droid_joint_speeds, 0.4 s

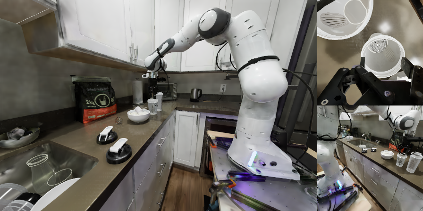R joints -23 22 -1 -96 2 119 -74, 608 -272 150, 1 0 -100, -77 64 -1, 71. Camera 236 522 284, 36 -90 -23, -93 -37 1

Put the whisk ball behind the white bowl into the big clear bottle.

[0.15, -0.07, 0.07, -0.09, -0.02, 0.08, 0.22, 0.21]
